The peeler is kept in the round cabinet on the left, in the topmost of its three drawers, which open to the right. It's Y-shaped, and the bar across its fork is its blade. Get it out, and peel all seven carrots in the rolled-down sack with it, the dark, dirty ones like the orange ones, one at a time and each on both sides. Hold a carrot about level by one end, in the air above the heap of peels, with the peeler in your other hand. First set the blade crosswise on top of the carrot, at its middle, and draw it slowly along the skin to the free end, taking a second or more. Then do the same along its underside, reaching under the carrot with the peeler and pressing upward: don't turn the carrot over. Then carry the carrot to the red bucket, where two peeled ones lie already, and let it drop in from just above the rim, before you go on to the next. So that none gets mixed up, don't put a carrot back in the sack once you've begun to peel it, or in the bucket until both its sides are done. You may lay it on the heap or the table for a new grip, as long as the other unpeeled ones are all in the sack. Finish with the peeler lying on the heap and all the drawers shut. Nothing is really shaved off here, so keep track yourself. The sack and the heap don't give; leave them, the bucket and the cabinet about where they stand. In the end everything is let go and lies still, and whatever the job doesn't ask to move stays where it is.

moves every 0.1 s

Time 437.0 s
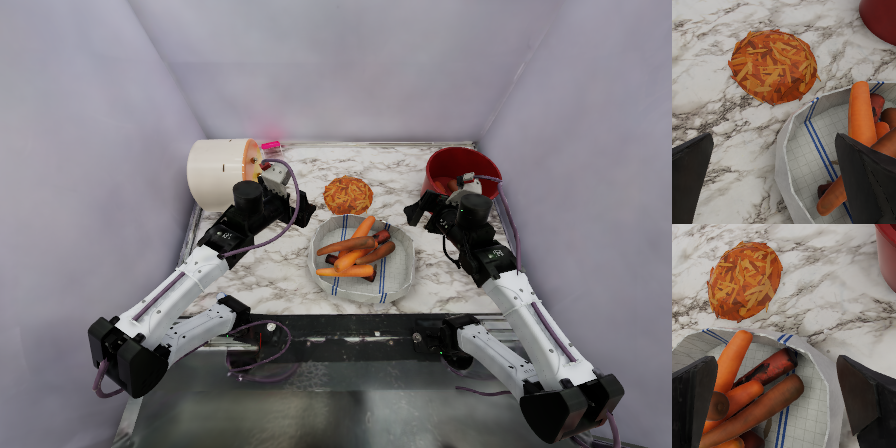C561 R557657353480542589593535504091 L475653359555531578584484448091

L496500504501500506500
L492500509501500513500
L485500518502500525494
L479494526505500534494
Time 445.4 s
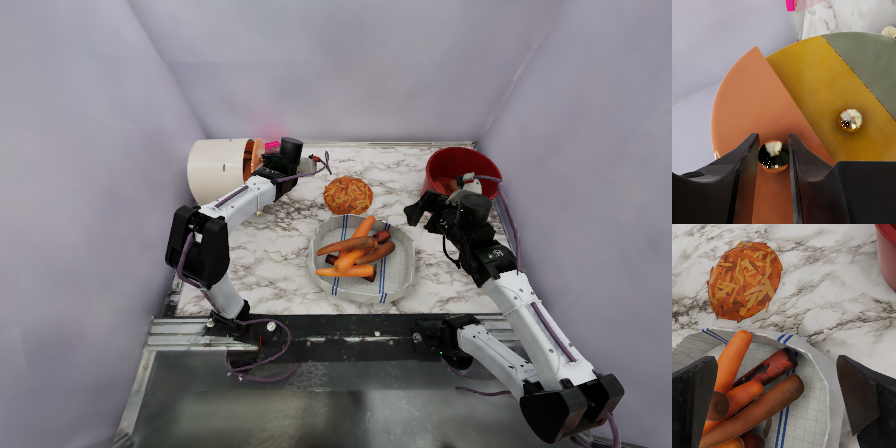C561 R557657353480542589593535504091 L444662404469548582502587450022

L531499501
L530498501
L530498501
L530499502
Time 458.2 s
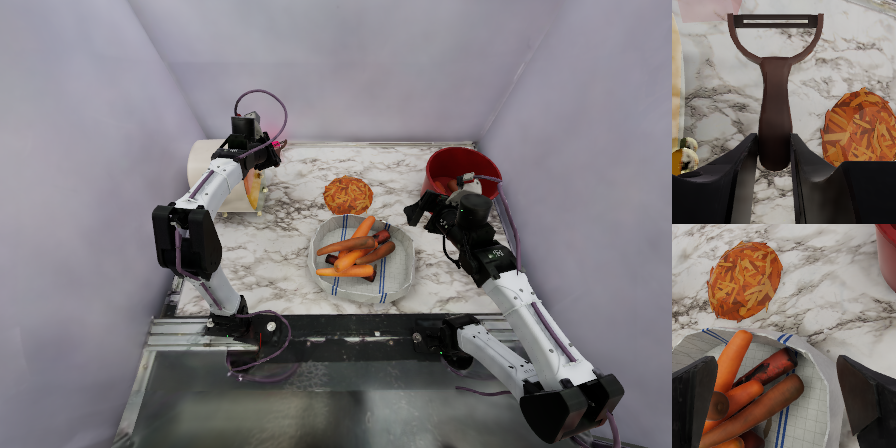C561 R557657353480542589593535504091 L448667408518561577592462508024

L480479501509501500490
L484481501508500501490
L484483502508498502490
L484484502508497502490
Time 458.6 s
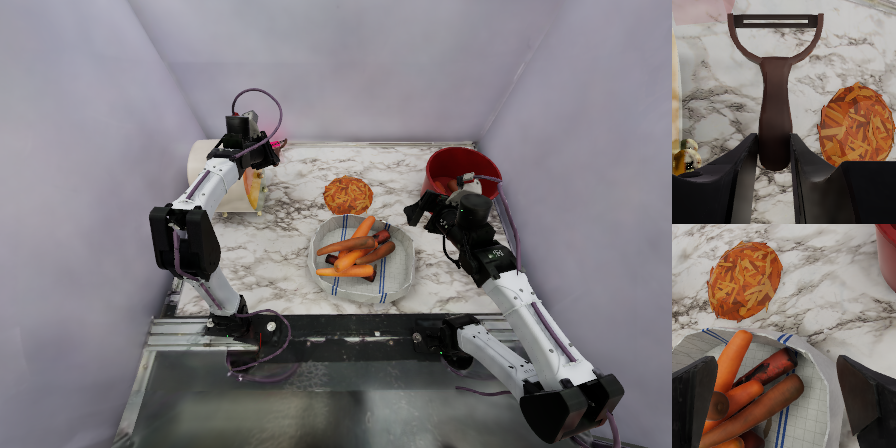C561 R557657353480542589593535504091 L448666408522560577592461504024

L484484502508496502490
L484484502508496502490
L484485502507496502490
L487489504505496502490
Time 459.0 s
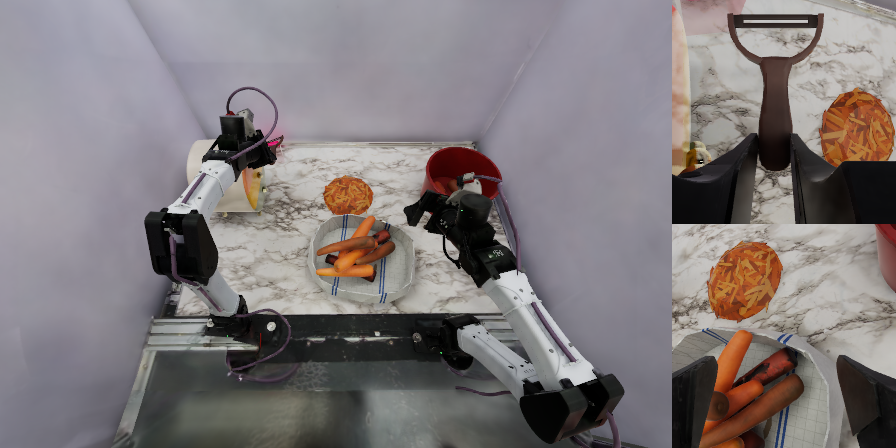C561 R557657353480542589593535504091 L445663408521556580592461503024

L493495504503497501490
L498501503
L500502502
L500503501
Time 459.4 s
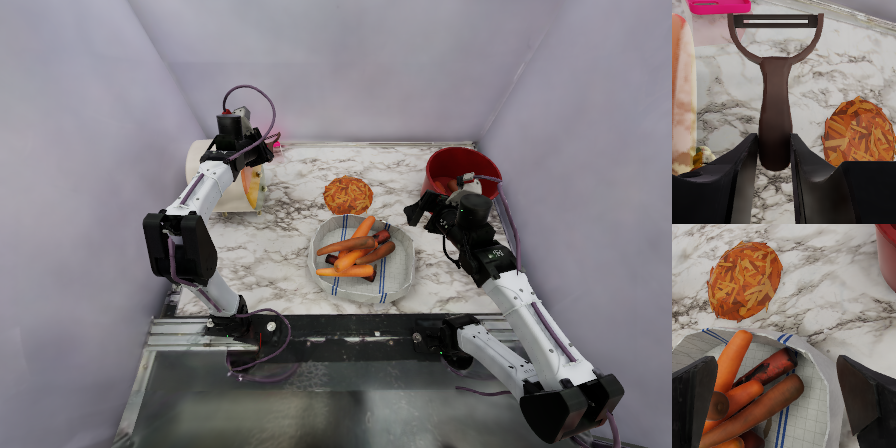C561 R557657353480542589593535504091 L443661409519554582592462503024

L501503500
L501503499
L501503499
L501503499
L501503499
L501503499
L501503499
L501503499
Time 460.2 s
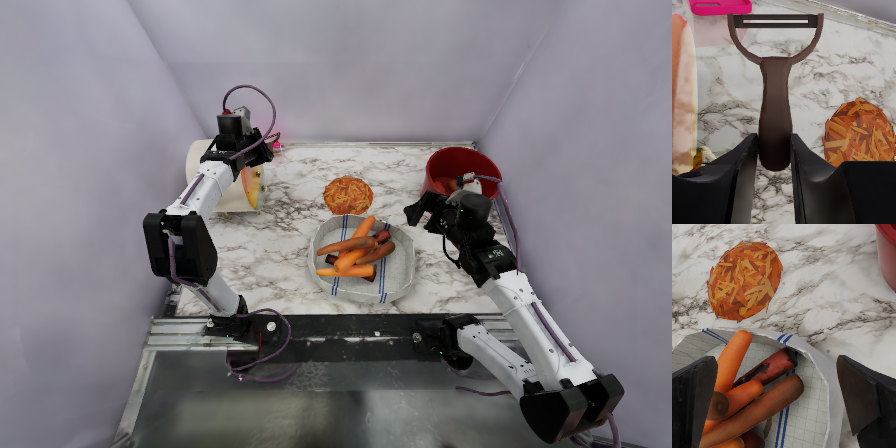C561 R557657353480542589593535504091 L443661409519554582592462504024

L501503499
L501503499
L500503499
L500502499
L500503499
L511499499
L522496499
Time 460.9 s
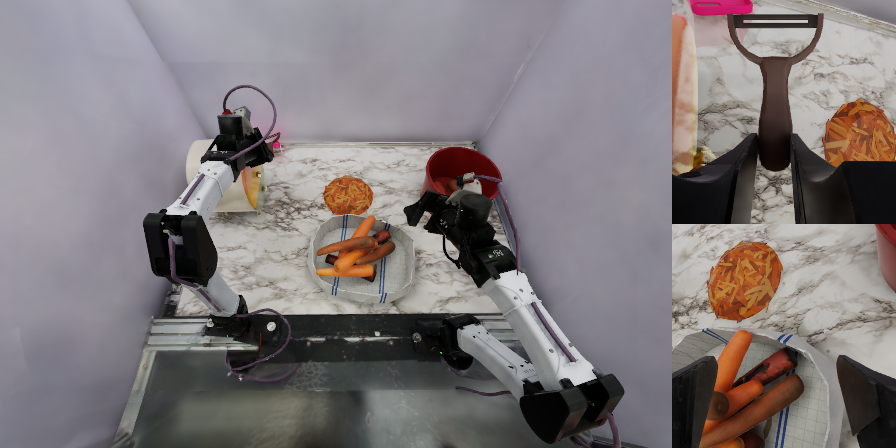C561 R557657353480542589593535504091 L444662409518554582593462504024

R492499506500500506500 L541491496500506502490
R484498511500500513500 L554485494501511503490
R468496523499500525490 L563480488503522505490
R456493532500500535490 L565474485506531506490
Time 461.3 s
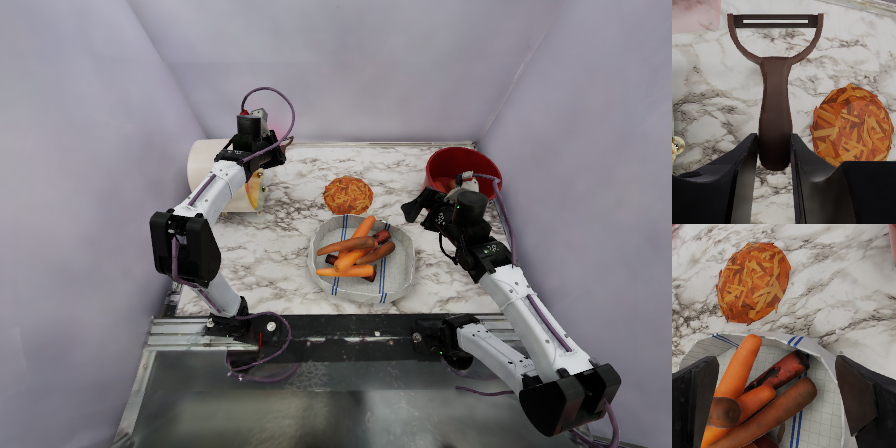C561 R553658356478542588589545501085 L456662406520557580595468499024

R445489537501500542486 L560475480507538509490
R441483539502500546492 L560476476508544510490
R440478539503501548488 L564474472508548510490
R441477539504501549493 L567472470509550510490
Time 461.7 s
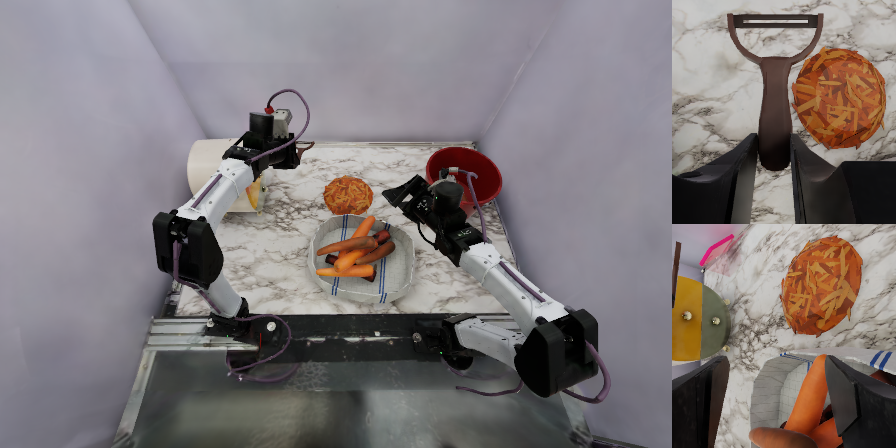C561 R537659368464535587566575497071 L468659400538558572592480468024

R442475538504501550489 L568474468508551510490
R444473538504501550493 L567479466507551511490
R449471536505501547490 L563485465506550510490
R453468536505501543494 L559487464505548510490
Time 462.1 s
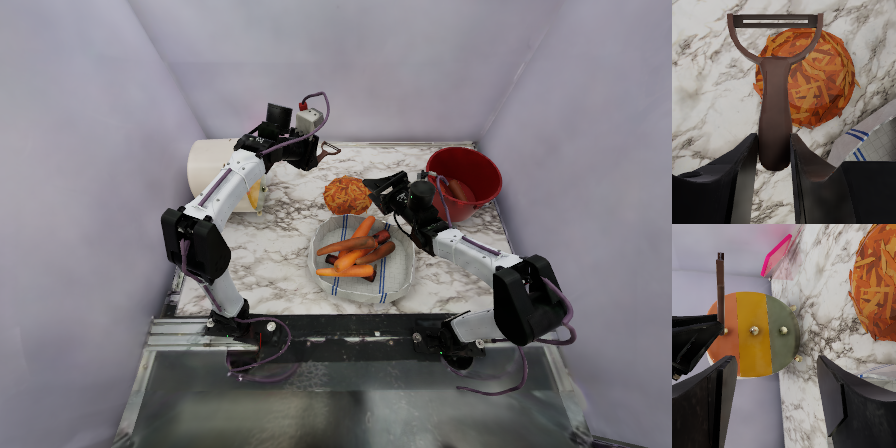C561 R521662378454523586531595491059 L484654394556561556574494433024

R460461536507502536494 L547489468503540507490
R466455536509502530500 L538488473502532504490
R475458534509503521500 L526490478501523500490
R481467532508502514500 L520491483500517498490
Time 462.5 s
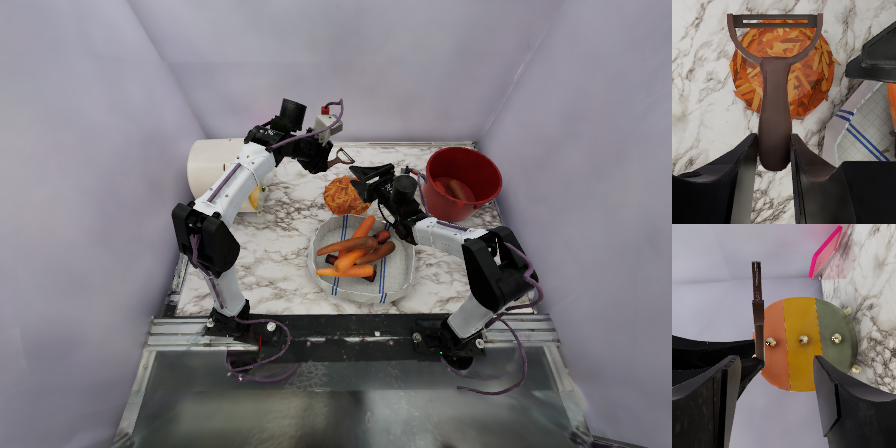C561 R511657388451510587508599493055 L491654390562566544557500418024

R484475529506502509500 L518490486500513496490
R486481527504502506500 L518488489500511495490
R488485520503501504500 L519487490500510494490
R490487514503501503500 L519487491500510494490
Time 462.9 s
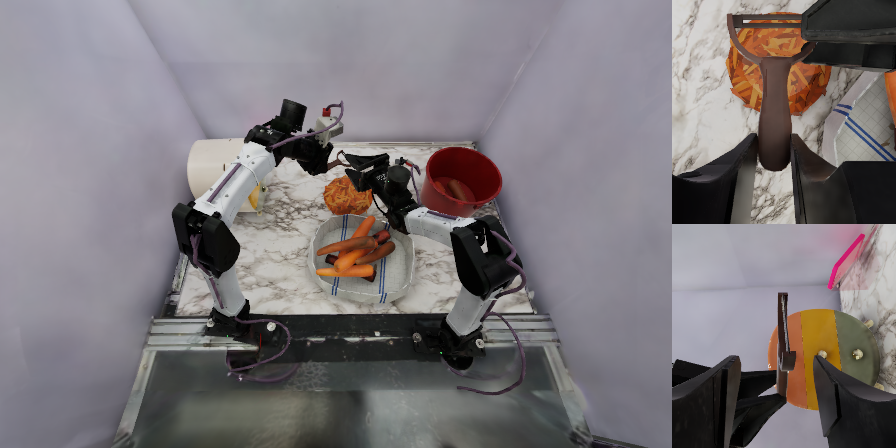C561 R507654395452505587503600496055 L491654389563566541555500416024

R493491508502501502500 L518488491501509494490
R494493505 L514492492500508495490
R495494503 L509496494499505497490
R495493503 L504497497499503498490
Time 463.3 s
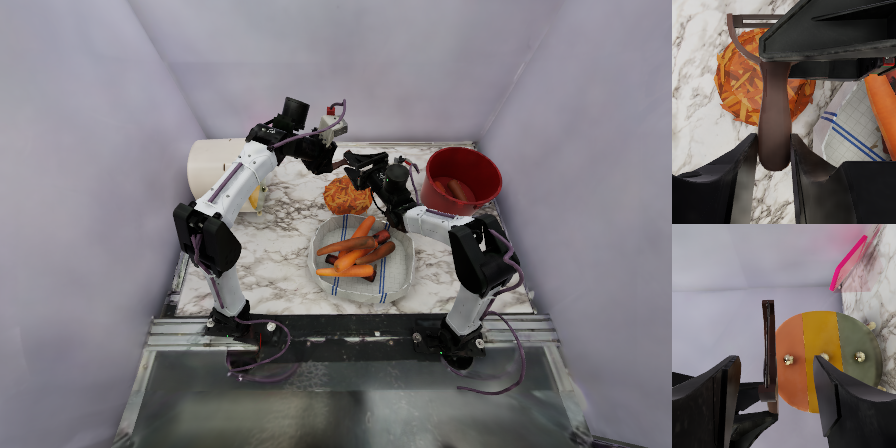C561 R507654396452505588503600496055 L495652387568563537549499413024

R496493503 L501498499
R496492503 L500501500
R496493502 L499502500
R498496502 L498502501
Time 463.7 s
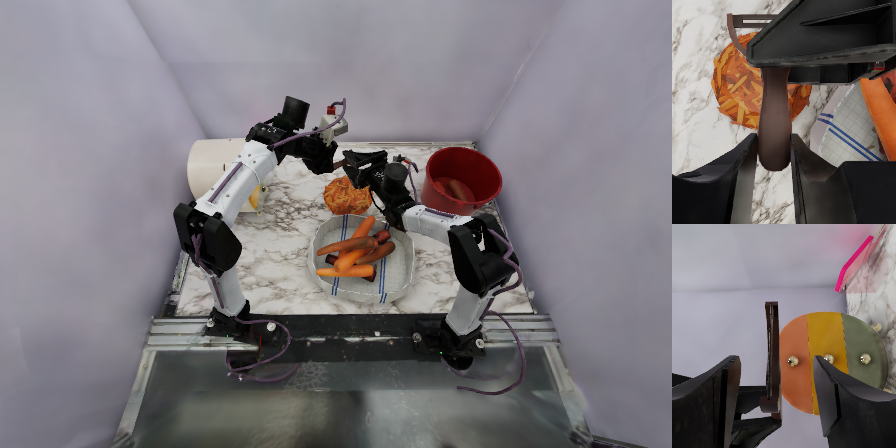C561 R506652397452503588502600497055 L496651387569563536548498412024

L498501501
L498501501
L498501501
L499501502
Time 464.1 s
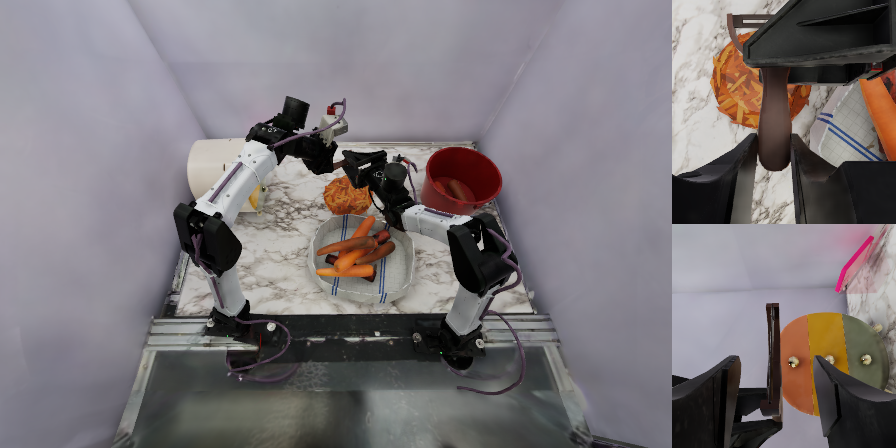C561 R505652397452503588502600497055 L496651387569563536548498412024

L499501501
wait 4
R500499500500500500460
R500499500500500500460
R500499500500500500460
